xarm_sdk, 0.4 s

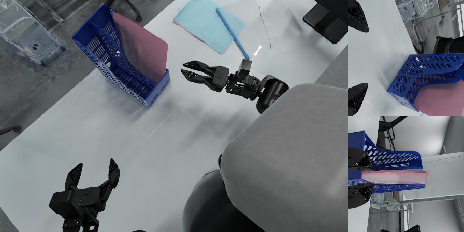R 452 -67 179, 68 73 0, 73 -68 -9, 21. L 263 339 212, 79 -23 -57, -28 -96 0, 92. Camera 158 112 860, 20 -9 -98, -41 -91 0
right.set_servo_cartesian([452.4, -66.6, 178.7, -87.9, -85.0, -45.3])
right.set_gripper_position(196)
left.set_servo_cartesian([263.3, 338.8, 212.4, 179.6, -55.2, -15.8])
left.set_gripper_position(850)

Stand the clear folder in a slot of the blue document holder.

right.set_servo_cartesian([448.4, -79.0, 181.6, -86.8, -85.1, -44.3])
right.set_gripper_position(202)
left.set_servo_cartesian([263.6, 338.9, 212.6, 179.6, -55.2, -15.8])
left.set_gripper_position(849)
